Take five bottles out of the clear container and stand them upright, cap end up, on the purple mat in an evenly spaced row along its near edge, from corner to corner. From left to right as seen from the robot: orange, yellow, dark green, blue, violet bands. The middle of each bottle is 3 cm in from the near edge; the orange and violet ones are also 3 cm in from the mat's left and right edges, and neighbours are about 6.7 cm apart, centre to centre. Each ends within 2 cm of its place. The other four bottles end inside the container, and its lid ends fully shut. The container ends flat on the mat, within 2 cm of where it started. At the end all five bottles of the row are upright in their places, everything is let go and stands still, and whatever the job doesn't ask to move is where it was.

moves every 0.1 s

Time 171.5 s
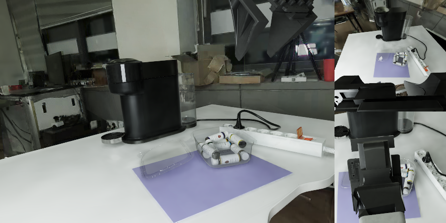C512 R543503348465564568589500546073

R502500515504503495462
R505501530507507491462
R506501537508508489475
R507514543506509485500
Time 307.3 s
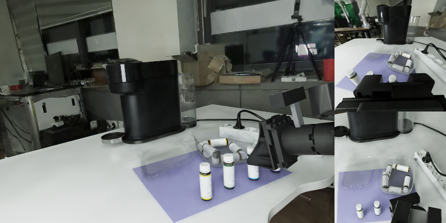C512 R549562371440526576579501562020

R499502498
R499502498
R500501499
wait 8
R500501499500500500527
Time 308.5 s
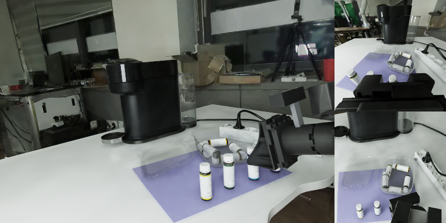C512 R549562371440527576579500562023

R500501499500500500527
R501488497501500500521
R503468501506500500500
R505451505509500500500
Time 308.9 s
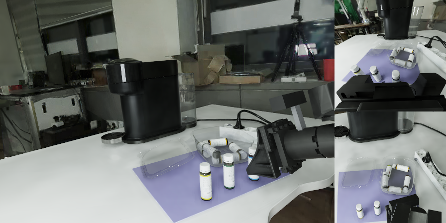C512 R549563367440533573578505563047

R506441510511500500500
R507444506509499496475
R506450500506497492475
R505447501506494485487
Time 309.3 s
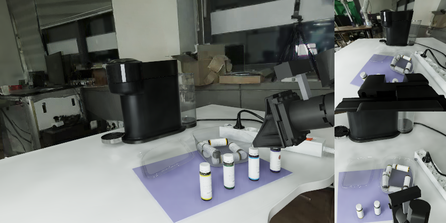C512 R550548366439532572576500565018

R505441505508492480508
R504448514508490476500
R504461518506490474500
R499482527504489473500
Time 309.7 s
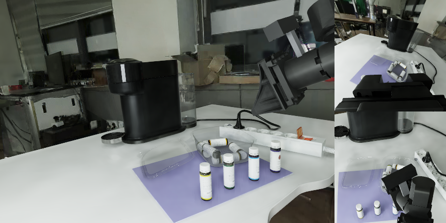C512 R550531369438539568567482572021

R498494535505490473500
R500502534505493479500
R502508539506495479500
R501507544508495479500
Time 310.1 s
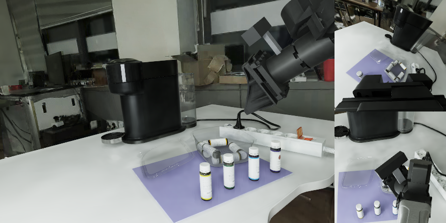C512 R548534376439552560554472580021

R499501548510495481500
R498498552511494481500
R498499554511493479500
R498499550511494481500
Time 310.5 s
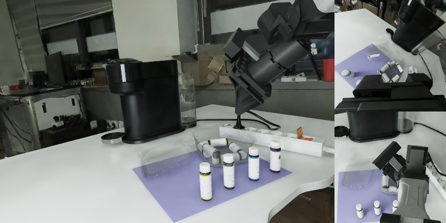C512 R546536388442560556541463583021

R497502550510494480500
R497505550509493480500
R498503549509494482500
R498505549510494481500
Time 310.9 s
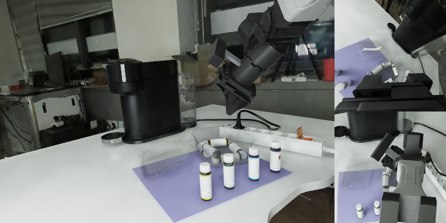C512 R544539399447567552528456585021

R498508549509493480500
R498507545509495483500
R497510546509494483500
R498513546508494482500
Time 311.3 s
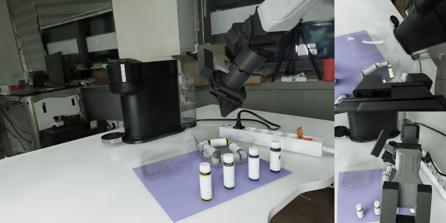C512 R542543410452573549514452586021

R498509543509495484500
R498511541508496485500
R499512535507496486500
R498510537508497488500
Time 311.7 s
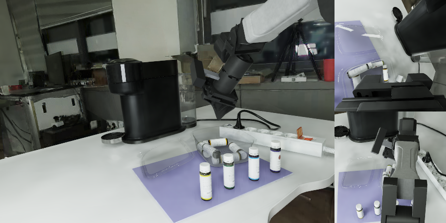C512 R541546418457577547505449586021

R501513530507498490500
R503514524506500493500
R503512522506500494500
R502510521506501495500
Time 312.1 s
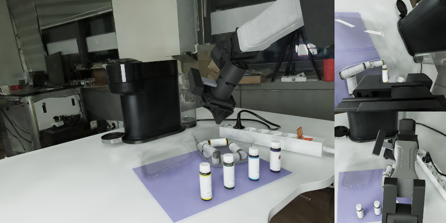C512 R541551421459580545499451587021

R502507521507501496500
R502503519508502497500
R502503517507501497500
R502505516507501497500
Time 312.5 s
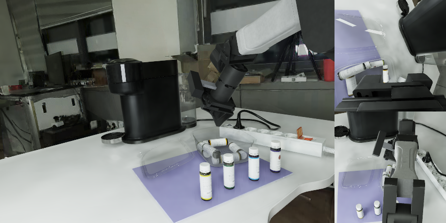C512 R541553421460580544499452588021

R502507515506501498500
R502508515506501498500
R503508515506501498500
R503508515506502497500
R503508515506502497500
R503508515506501497500
R503508515506502497500
R502506515506501498500
R501500515507501499500
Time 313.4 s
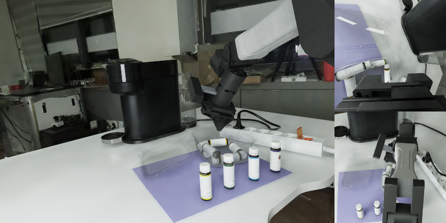C512 R542558422462582543498453588021

R499493514507501500500
R499490512507500501500
R499492507504500501500
R499495503
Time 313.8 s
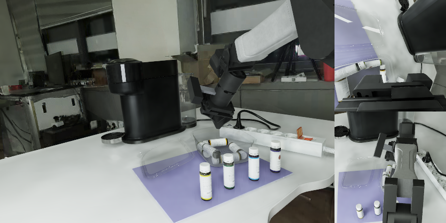C512 R541556425462579548498448585021

R500497500
R500497499
R500498499
R500497499
R500498499
R500498499
R499498499
R499498499
R500498499
R500498499
R500498499
R500498499
R500497499
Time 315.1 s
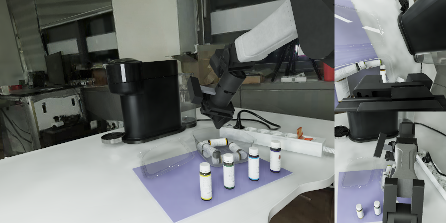C512 R541556425462579548498448585021

R500497500
R500497501
R500497501
R500498501
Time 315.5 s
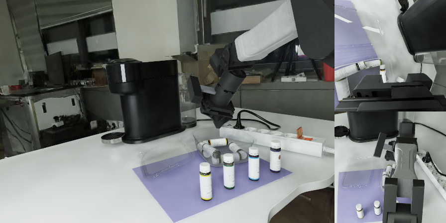C512 R541556425462579548498448585021

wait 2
R500505500500500499500
R500511499499501499500
R500516499498501498500
R500519499
R500522499497500498500
R500522498497500499500
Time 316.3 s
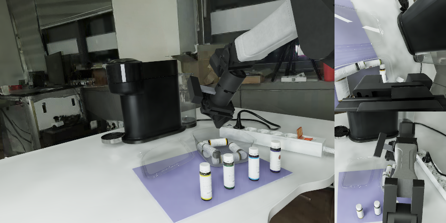C512 R542556425462579548498448585021

R500525498496500499500
R500527496496500498500
R500527496496500498500
R500527495495500499500
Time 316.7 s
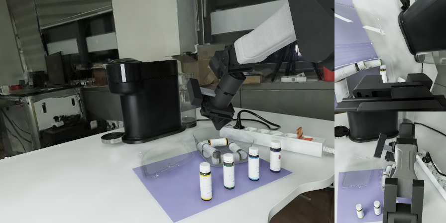C512 R542558425463580547498448586021

R501527494495500499500
R500525494495500499500
R500523494496500499500
R501523494496500499500
R501523494496500499500
R500523494496500499500
R500523494496500499500
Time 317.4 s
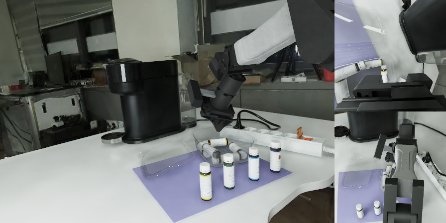C512 R542559425463580547498449586021

R500522495496500499500
R500519496497500499500
R500510498
hold
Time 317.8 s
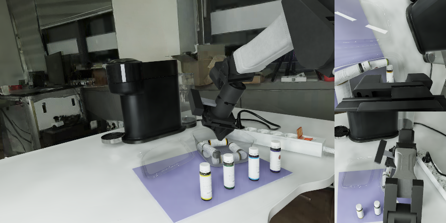C512 R542566423464583543498454589021

R498494503
R498493504
R498493503
R498494503
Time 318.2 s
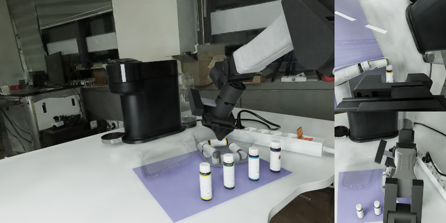C512 R542566423464583543498453588021

R499494502
R499495502
R499495501
R500495501
R500495501
R500495501
R500495501
R500496501
R500496501
R500496501
R500496501
R500496501500500500516
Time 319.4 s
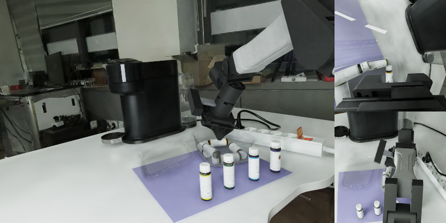C512 R542566423464582543498452588024

R500496501500500500516
R500496501500500500509
R500497500
hold
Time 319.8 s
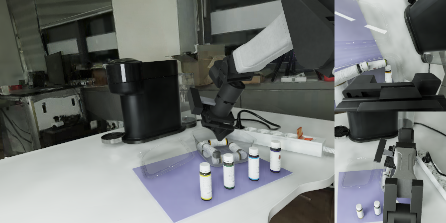C512 R542565424464582544498452588038

hold
hold
R501503499
R501505498
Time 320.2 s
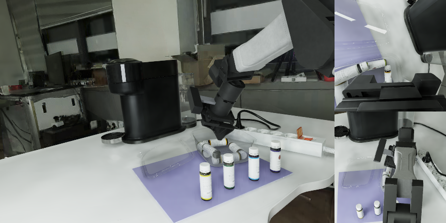C512 R542564424464582544498452588038

R501507498
R501509497498500500500
R501512497
R501515496
R501515496
R501518495497500499500
R502521495496500499500
R502521495496500499500
R502524494496500499500
R502527493495500499500
R502528492495500499500
R502531492494500499500
R503534491494500499500
R503535491494500498500
R503537490493500498500
R503539489493500498500
R503539489493500498500
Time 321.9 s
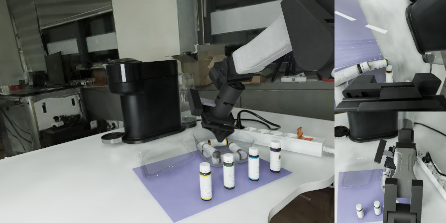C512 R542566423464583543497453588038

R503538489493500498500
R503539489493500498500
R503539488493500498500
R503540488493500498500
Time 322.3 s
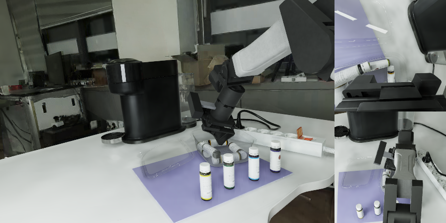C512 R542568423464583542497454589038

R503540488493500498500
R503540488493500498500
R503541487492500498500
R503542487492500498500
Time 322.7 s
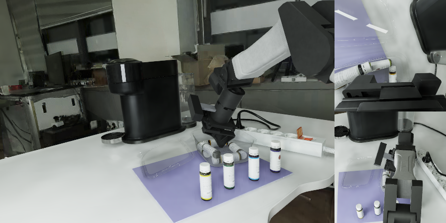C512 R542570422465584541497455589038

R503540487492500498500
R504543486492500498500
R504546486492500498500
R504547485491500498500
R504550484491500498500
R500500500500500500500
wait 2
R500502499
R500503499
R501515496497500499500
R502527492495500499500
R503539489493500498500
R504551485491500497500
R504552485490500497492
R504554484490500497492
R504555484490500498492
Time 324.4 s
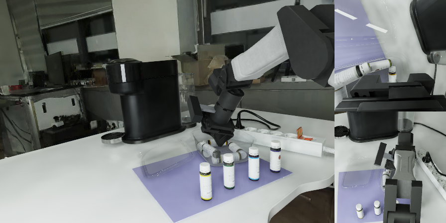C512 R542571424465584542497454589026

R505554480489500498500
R505556478488500498482
R505556479488500498484
R506555479488500498489
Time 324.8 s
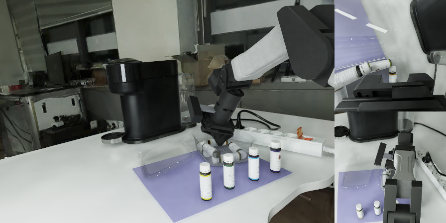C512 R542571423465584542497455589020

R505554479489500498490
R504536484492500498490
R503518489495500499490
R501501494498500500490
R500483499501500501490
R500476498502500501490
R501469497
R501456498504500502490
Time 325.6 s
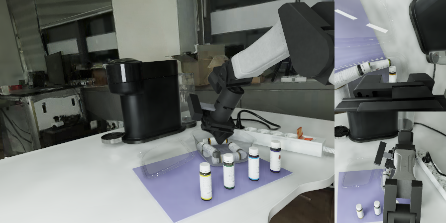C512 R542568423465584542497454589020

R502447498504500502490
R502450496
R503457494499500501490
R502464497499500501490
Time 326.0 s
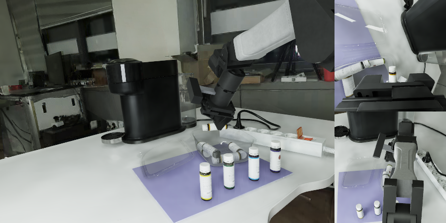C512 R542555423464582544497452587020

R502466500501500501490
R503485496499500500490
R505502490495500499490
R504503491496500500490
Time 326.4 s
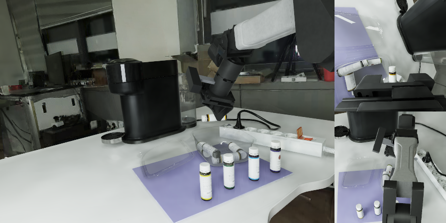C512 R542549423464582545497451587020

R503501494
R502499497
R502499497
R502497498
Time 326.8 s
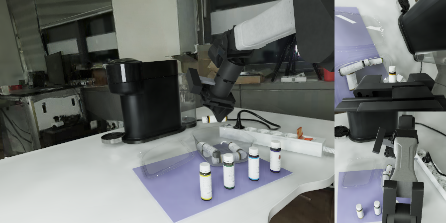C512 R542551422465583543497453588020

R502497498
R502496499
R502493501
R501491502
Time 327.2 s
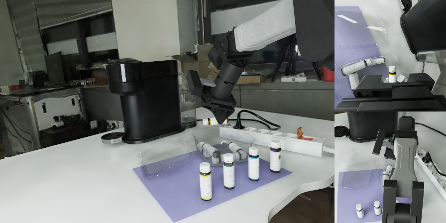C512 R543552421465584542497454589020

R499492502
R499495502
hold
R499503502
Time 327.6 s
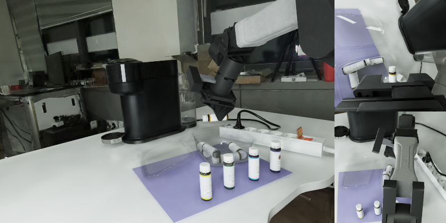C512 R542549421465583543497453588020

R499503501
R499503501
R499503501
R499503500
R499502500
R499502500
R499502500
R500503500
R500503500
R499502500
R499502499
R499502500
R500502500
R491495490498498500490
R483487480497496500490
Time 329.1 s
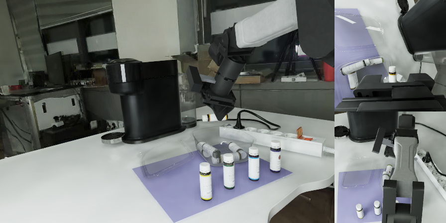C512 R542549422464582544497452588020

R477480471497495500490
R478480471497495500490
R476477465496494500490
R477479463495495500490
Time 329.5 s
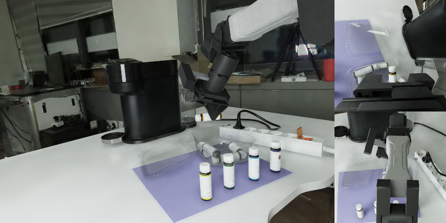C512 R535546415462584540492454589020

R481485458492496499490
R479489454490495498490
R478490451490495498490
R479491450490495498490
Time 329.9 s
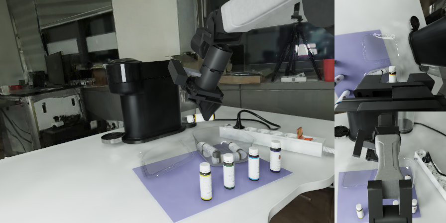C512 R528544404461587532486461591020

R479490449490495498490
R479489450490495498490
R481489452490495498490
R481492451490495497490
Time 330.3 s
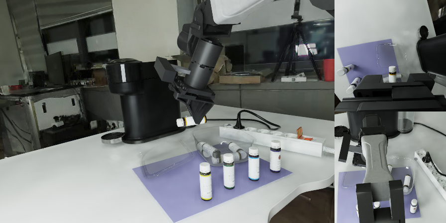C512 R520542392461589523479467592020

R482494449490494497490
R483495450490495497490
R483495449489495497490
R482494450490495497490
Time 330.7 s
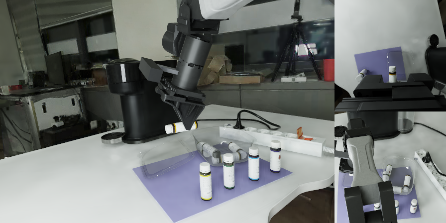C512 R513542380462591513472475593020

R484495452490495497490
R484501451489495497490
R485507452488495496490
R487511454488495495490
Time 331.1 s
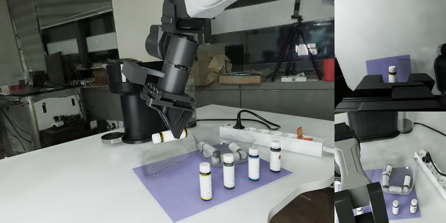C512 R505543369463593504465482592020

R484516460491494497490
R482523466493492498490
R486534471493492498490
R487540478494493499490
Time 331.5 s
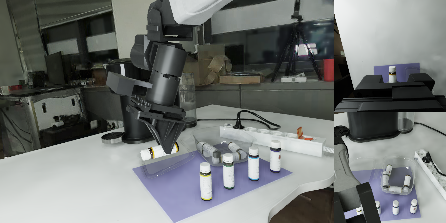C512 R501547359465593495459489590020

R491534487495495499490
R493541488495495498490
R493548486494494497490
R496553485494495497490
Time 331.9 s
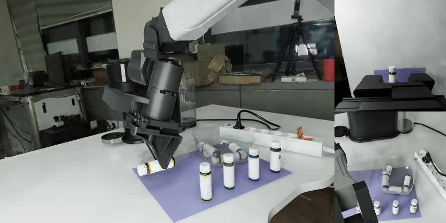C512 R498554357464593492456491590020

R499555484493495496490
R503548488494496496490
R504541493495498497490
R505533494496498497490
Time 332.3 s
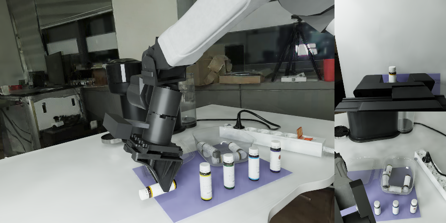C512 R498567354467593486454497589020

R506530493496498497490
R509525490495498496490
R511522487494498495490
R509512489496498496490
